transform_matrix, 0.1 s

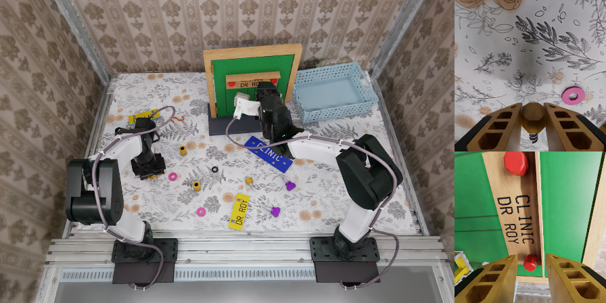R 456 -69 236, 99 9 -13, 14 -7 99, 30. L 247 303 42, 3 3 -100, 31 -95 -2, 23. Camera -181 22 950, 49 3 -87, 0 -100 -3
right matrix: -0.077 0.137 0.988 0.456 0.994 -0.071 0.088 -0.069 0.082 0.988 -0.131 0.236; gripper: 0.030
left matrix: 0.951 0.307 0.025 0.247 0.307 -0.951 0.032 0.303 0.034 -0.023 -0.999 0.042; gripper: 0.023

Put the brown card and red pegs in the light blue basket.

right matrix: -0.065 0.046 0.997 0.451 0.997 -0.037 0.067 -0.057 0.040 0.998 -0.043 0.245
left matrix: 0.942 0.324 0.086 0.252 0.324 -0.946 0.024 0.305 0.089 0.005 -0.996 0.043; gripper: 0.000
